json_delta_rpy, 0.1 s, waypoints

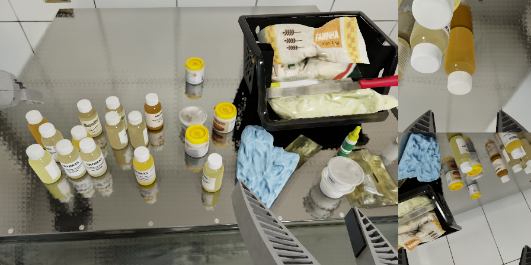R 363 -264 296, 92 1 -39, 11 95 30, 119. L 697 176 142, 69 11 -72, -14 99 1, 66. Camera 246 -148 547, 65 -7 -75, -7 -100 4

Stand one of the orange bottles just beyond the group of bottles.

{"left": {"position": {"x": 1.9, "y": -3.6, "z": 3.0}, "rotation": {"roll": -0.9, "pitch": 0.4, "yaw": 2.2}, "grip": 0.35}}
